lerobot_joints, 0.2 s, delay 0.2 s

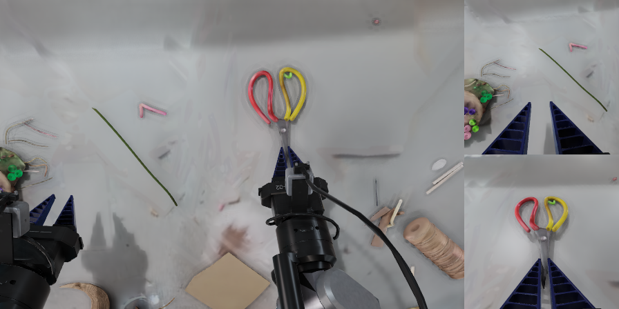R joints -30 -32 43 -101 2 59 -35, 499 -129 31, 78 9 -62, 11 -99 0, 12. L joints -21 52 -10 -126 38 87 54, 430 265 142, 57 -4 -82, -7 -100 0, 29. Camera 571 -5 762, -11 -2 -99, 0 -100 2
{"right_j1.pos": -30.1, "right_j2.pos": -32.4, "right_j3.pos": 43.0, "right_j4.pos": -101.3, "right_j5.pos": 2.2, "right_j6.pos": 58.9, "right_j7.pos": -34.6, "right_grip.pos": 12, "left_j1.pos": -21.0, "left_j2.pos": 51.5, "left_j3.pos": -10.0, "left_j4.pos": -125.7, "left_j5.pos": 38.2, "left_j6.pos": 87.1, "left_j7.pos": 53.7, "left_grip.pos": 28}

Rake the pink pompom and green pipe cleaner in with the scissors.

{"right_j1.pos": -16.8, "right_j2.pos": -36.9, "right_j3.pos": 45.4, "right_j4.pos": -117.7, "right_j5.pos": 10.9, "right_j6.pos": 63.4, "right_j7.pos": -31.1, "right_grip.pos": 0, "left_j1.pos": -21.0, "left_j2.pos": 51.5, "left_j3.pos": -10.0, "left_j4.pos": -125.7, "left_j5.pos": 38.2, "left_j6.pos": 87.1, "left_j7.pos": 53.7, "left_grip.pos": 29}
